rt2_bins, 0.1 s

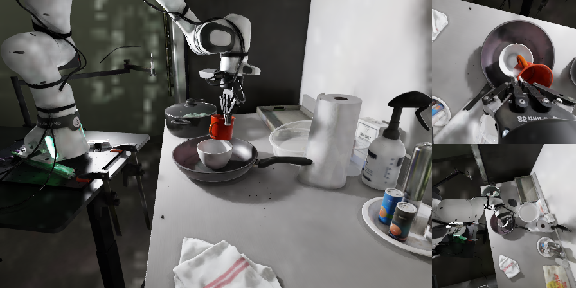R 538 156 168, -9 -16 -98, -54 84 -9, 7. Camera 671 -777 503, -17 90 -41, 98 18 -1

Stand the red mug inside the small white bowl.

0 128 126 127 129 128 128 254
